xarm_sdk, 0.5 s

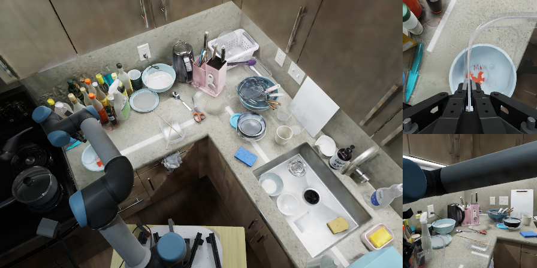R 513 483 203, 11 -24 -96, -58 -80 14, 4. Camera -182 -126 1450, 51 0 -86, 0 -100 0
arm.set_servo_cartesian([512.9, 483.2, 203.1, 171.8, -13.2, -33.8])
arm.set_gripper_position(36)

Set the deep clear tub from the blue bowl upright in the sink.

arm.set_servo_cartesian([512.1, 480.7, 212.4, 172.1, -13.2, -33.9])
arm.set_gripper_position(3)
